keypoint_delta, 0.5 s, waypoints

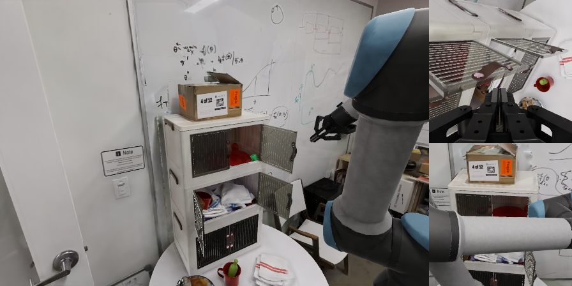R 409 248 817, -53 75 39, 60 66 -44, 1. Camera 1008, -1 30 95, 100 2 0

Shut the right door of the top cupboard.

R476500591503504498498498502
